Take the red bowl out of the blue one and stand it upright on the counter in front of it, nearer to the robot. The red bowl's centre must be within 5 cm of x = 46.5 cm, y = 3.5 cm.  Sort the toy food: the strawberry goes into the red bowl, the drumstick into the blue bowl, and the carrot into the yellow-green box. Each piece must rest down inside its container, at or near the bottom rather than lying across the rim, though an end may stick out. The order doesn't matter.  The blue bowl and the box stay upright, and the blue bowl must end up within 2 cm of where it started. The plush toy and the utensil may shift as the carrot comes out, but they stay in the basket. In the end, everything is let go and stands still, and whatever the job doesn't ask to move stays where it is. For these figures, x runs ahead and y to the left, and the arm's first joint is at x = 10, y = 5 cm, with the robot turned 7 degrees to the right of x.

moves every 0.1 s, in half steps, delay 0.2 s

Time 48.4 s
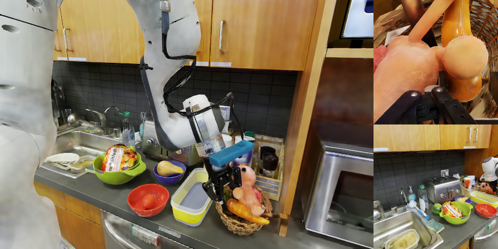C518 R536609377536588470417516447046e465464335

R501504506508500499500
R501504506508500499500
R502504504508500499500
R500504502506500501460
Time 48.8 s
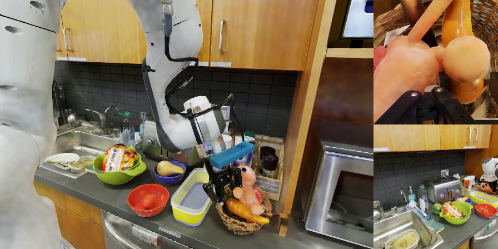C518 R537609378536589471417517447046e465464335

R496504500504500500460
R494502497502500500460
R494500497500500500466
R492500497500500502469
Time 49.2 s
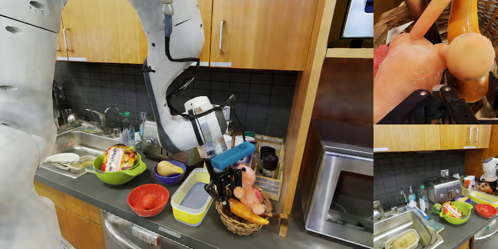C518 R538609379537589474417518447031e466464335

R492500497500500502469
R491486495508500505469
R489472495513500508490
R481460494519506510490
